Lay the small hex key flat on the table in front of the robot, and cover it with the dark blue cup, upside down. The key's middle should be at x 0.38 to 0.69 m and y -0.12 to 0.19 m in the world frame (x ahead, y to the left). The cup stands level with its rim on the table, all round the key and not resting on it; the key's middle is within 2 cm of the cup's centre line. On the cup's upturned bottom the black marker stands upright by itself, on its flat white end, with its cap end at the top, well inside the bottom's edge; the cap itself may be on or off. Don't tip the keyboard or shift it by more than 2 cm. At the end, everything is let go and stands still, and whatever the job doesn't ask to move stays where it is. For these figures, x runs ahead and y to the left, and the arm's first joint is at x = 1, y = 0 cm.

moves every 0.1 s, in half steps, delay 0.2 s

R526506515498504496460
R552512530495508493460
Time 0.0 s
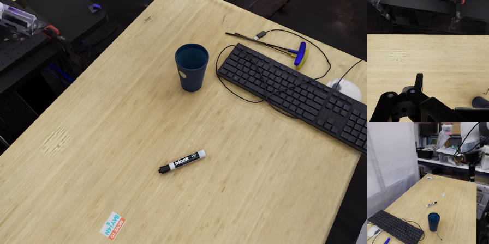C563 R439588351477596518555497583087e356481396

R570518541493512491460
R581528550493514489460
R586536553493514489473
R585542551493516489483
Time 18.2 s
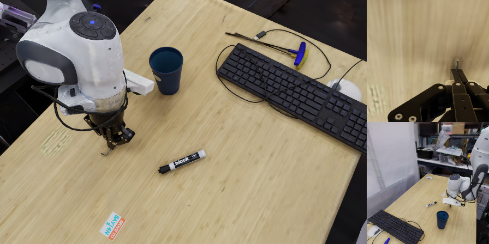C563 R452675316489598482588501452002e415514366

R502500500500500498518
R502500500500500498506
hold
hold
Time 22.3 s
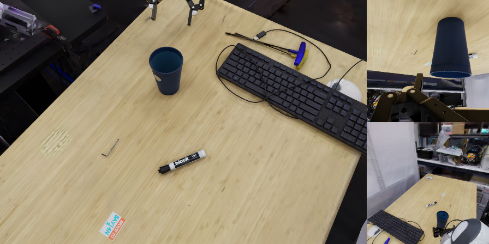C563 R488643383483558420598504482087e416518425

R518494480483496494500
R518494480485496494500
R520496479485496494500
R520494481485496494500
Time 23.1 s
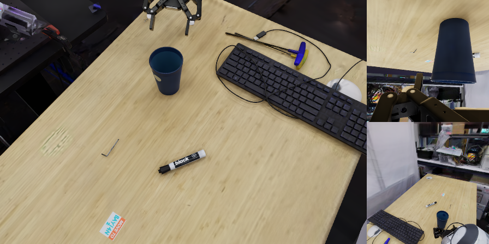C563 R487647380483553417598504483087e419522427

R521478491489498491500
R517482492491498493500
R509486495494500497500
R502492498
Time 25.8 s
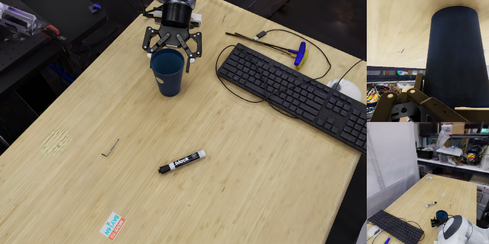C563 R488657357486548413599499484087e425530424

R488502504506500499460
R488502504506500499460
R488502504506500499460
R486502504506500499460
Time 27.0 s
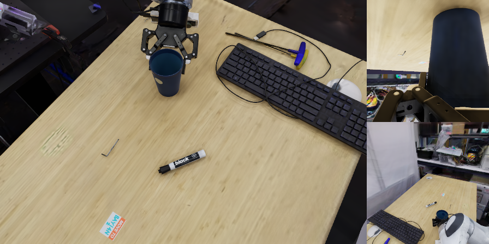C563 R486657357487550414599499485079e423527423

R506468481544508494490
R506472467552510495490
R507476461556510495490
R507484461556510493490
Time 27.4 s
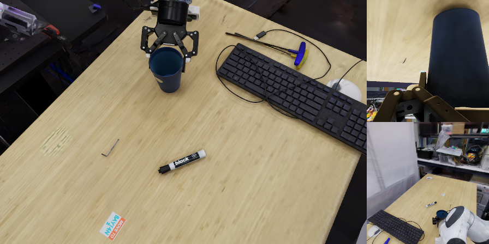C563 R486656357488562422599498483079e422521418

R508492465555510491490
R508498469553508491490
R510500468551506491490
R512502468551506491490
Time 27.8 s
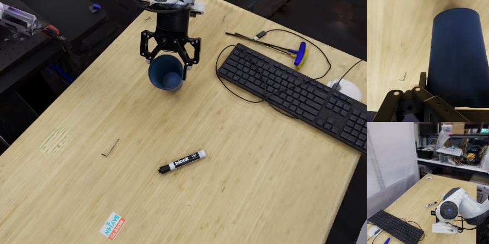C563 R487656352488582444597499477079e419512404

R512504468551506489490
R514506466551506489490
R514506466551506487490
R514508466551506487490
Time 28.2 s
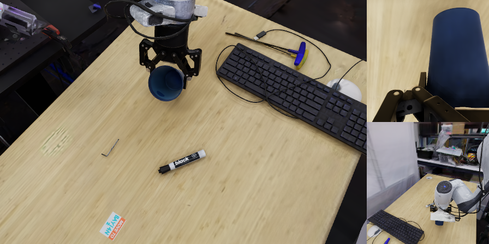C563 R488658348491594468596500473079e417509390

R514510468551506485490
R516512470551506485490
R520514469550506483490
R523512475537502487490
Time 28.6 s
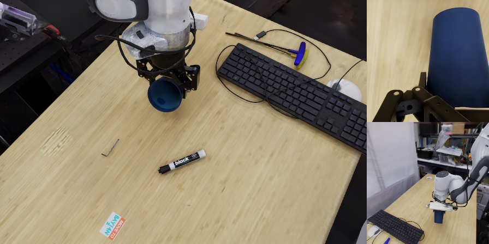C563 R488660344497600494595501469079e414509374

R527518478535502487490
R530526484533502490490
R535530487535502489490
R533528488527502492490
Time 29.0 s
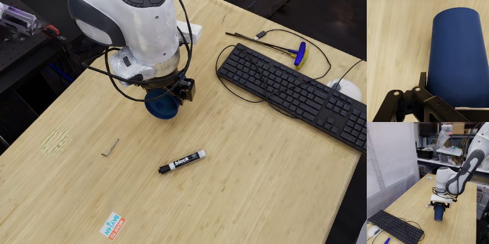C563 R487660341505599512594500466079e409510362

R532526486529502492490
R531526488531502492490
R531524490535502489490
R531522488533502490490
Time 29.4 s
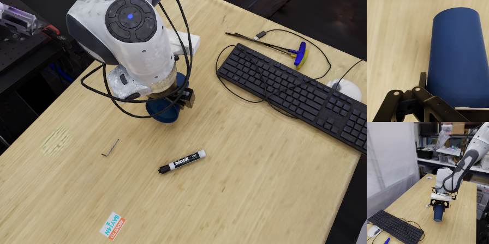C563 R487663341509597523593500464079e407513354

R530518486525502491490
R531514488517500494490
R531508494514500496490
R530504498512498496490
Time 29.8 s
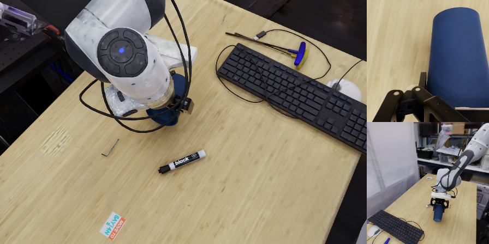C563 R487665340512594533593501463079e406516348

R530502498510498497490
R528502494510500497490
R527502490508500497490
R523502487505500495490
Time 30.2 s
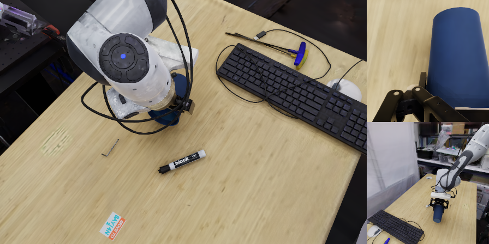C563 R488666341512593535593502463079e406518347

R518500486
R511498491
R503496496
R500494500
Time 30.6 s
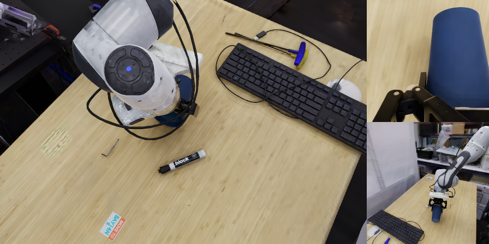C563 R491666340514592538593501463079e406520345

R499494504
R496494502
R496496501
R494496501
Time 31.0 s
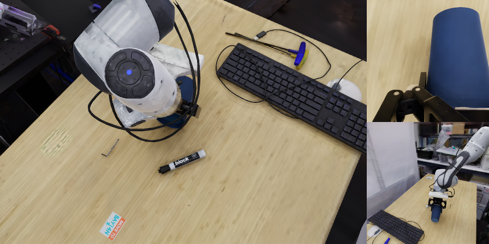C563 R492666339514591538593501463079e406521344

R494496501
R494496501
R494496501
R494496501
R494496501
R494496501
R494496501
R494498501
R496500501
R496500499
hold
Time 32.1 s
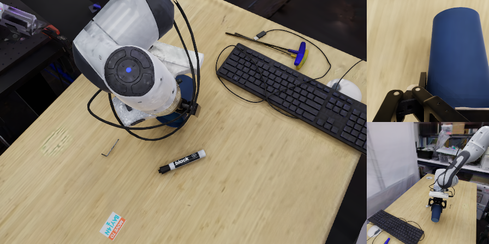C563 R492666340514591538593501464079e406520345

hold
hold
hold
hold
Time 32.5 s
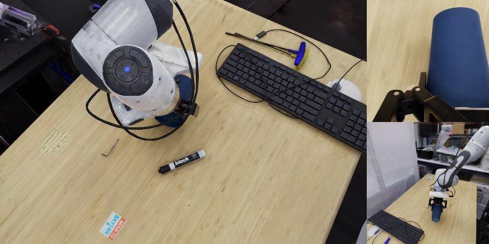C563 R491666339514592538593501464079e406520345

hold
R504514499498504500490
R504526499496506501490
R504532499496506501490
R504536501
R506532503
R508526501
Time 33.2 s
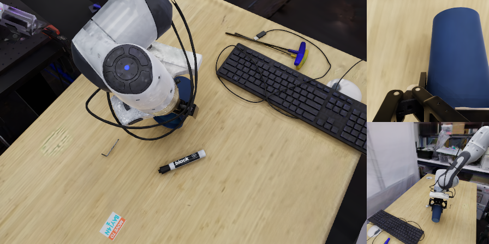C563 R490667339514592536593501462079e407520346

R510522499
R510520499
R510520499
R510520499
